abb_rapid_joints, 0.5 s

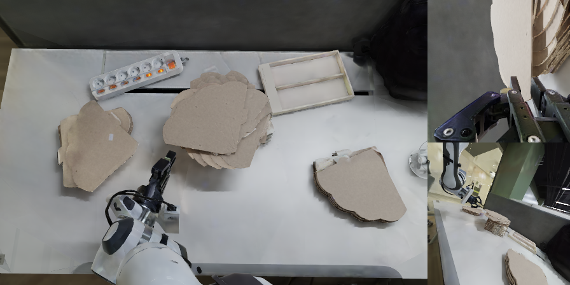R joints 47 26 2 -128 -100 112 62, 530 282 190, 88 -38 -28, -26 10 -96, 21. Camera 255 167 1193, 30 0 -95, 0 -100 0
MoveAbsJ [46.7,25.9,2.0,-128.5,-100.1,112.1,62.5], vmax, fine, tool0;
g_MoveTo 21.1;

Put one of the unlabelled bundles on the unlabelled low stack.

MoveAbsJ [47.0,28.2,1.3,-126.9,-101.2,111.1,63.7], vmax, fine, tool0;
g_MoveTo 21.0;
